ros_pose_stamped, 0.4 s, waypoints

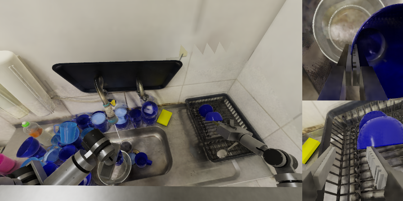R 485 -384 274, 83 26 -50, 11 -94 -31, 34. L 289 203 168, 15 17 -97, 98 -18 12, 2. Base. Camera 81 -2 923, 66 0 -75, 1 -100 0
right_pose: {position: {x: 0.4847, y: -0.3839, z: 0.2740}, orientation: {x: -0.865, y: 0.027, z: -0.473, w: 0.167}}
right_gripper: {position: 0.0341}
left_pose: {position: {x: 0.2890, y: 0.2030, z: 0.1681}, orientation: {x: -0.761, y: -0.639, z: -0.114, w: 0.016}}
left_gripper: {position: 0.0020}
base: {forward: 0.0000, left: 0.0000, turn_left: 0.000}

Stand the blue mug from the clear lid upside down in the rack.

right_pose: {position: {x: 0.4845, y: -0.3845, z: 0.2734}, orientation: {x: -0.865, y: 0.027, z: -0.472, w: 0.167}}
right_gripper: {position: 0.0779}
left_pose: {position: {x: 0.2996, y: 0.1671, z: 0.1835}, orientation: {x: -0.719, y: -0.665, z: -0.026, w: -0.201}}
left_gripper: {position: 0.0000}
base: {forward: 0.0000, left: 0.0000, turn_left: -0.001}
